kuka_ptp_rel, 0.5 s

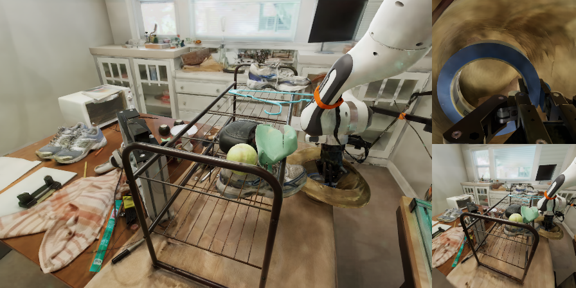R joints 30 33 -51 -142 49 138 -114, 334 -173 66, -20 17 -97, -73 63 26, 18. Camera 378 535 602, 46 -72 -52, -85 -53 -1

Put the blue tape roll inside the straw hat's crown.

PTP_REL {A1 3.08, A2 -2.36, A3 -4.33, A4 -0.33, A5 -3.23, A6 -1.85, A7 1.90}
GRIP(31.0)
